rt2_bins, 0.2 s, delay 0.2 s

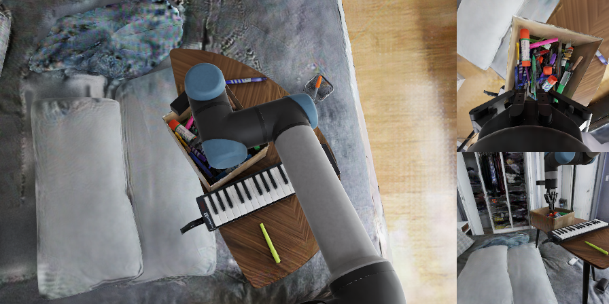R 639 157 143, -11 0 -99, 54 -84 -6, 17. Camera 362 194 1106, 23 -7 -97, -26 -97 0

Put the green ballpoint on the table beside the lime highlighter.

0 127 128 128 128 128 128 203
